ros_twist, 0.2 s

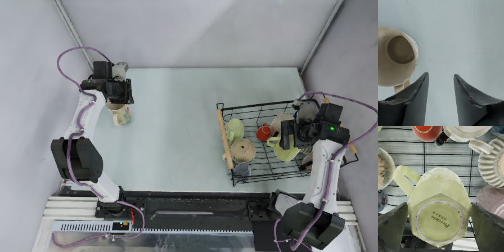R 218 -355 189, 53 11 -84, 16 -99 -3, 78. L 405 289 193, 58 -19 -79, -13 -98 13, 31. Camera -174 -3 966, 51 4 -86, 2 -100 -3

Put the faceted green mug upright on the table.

right_twist: {linear: {x: 0.062, y: 0.043, z: 0.051}, angular: {x: 0.20, y: -0.24, z: -0.14}}
right_gripper: {position: 0.055}
left_twist: {linear: {x: -0.028, y: -0.044, z: 0.013}, angular: {x: -0.20, y: 0.25, z: 0.13}}
left_gripper: {position: 0.032}
